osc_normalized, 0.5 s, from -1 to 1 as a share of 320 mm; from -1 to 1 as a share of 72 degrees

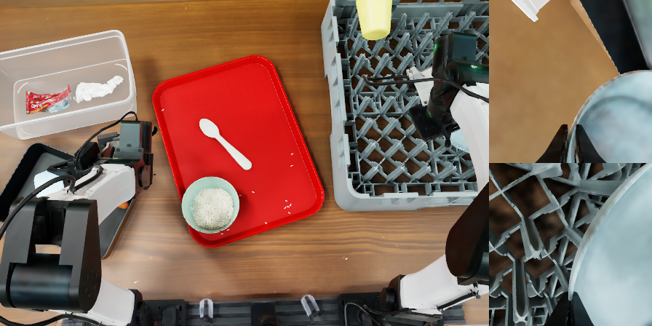R 349 -367 123, 11 -33 -94, 25 -90 34, 3. L 283 395 123, 14 98 -17, -62 -5 -78, 7. Camera 40 23 891, 30 0 -95, -3 -100 -1

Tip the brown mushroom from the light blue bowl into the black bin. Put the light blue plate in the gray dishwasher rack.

[0.000, 0.000, -0.002, 0.000, 0.000, 0.000, 1.00, 0.002, 0.000, 0.000, 0.000, -0.004, -0.001, 1.00]
